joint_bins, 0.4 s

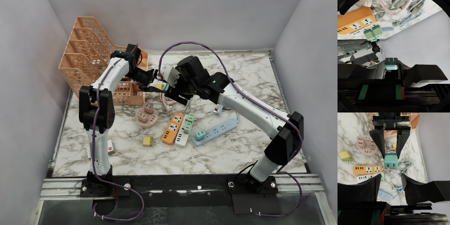R joints 46 95 91 -40 3 -31, 331 -7 236, 54 48 -69, 84 -38 39, 63. L joints -15 121 107 -66 56 -75, 373 50 198, -12 -81 -57, 85 -38 36, 41. Camera -180 46 948, 50 -1 -87, -2 -100 0

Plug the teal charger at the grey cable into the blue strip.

129 130 129 129 128 128 191 128 129 128 129 129 129 0
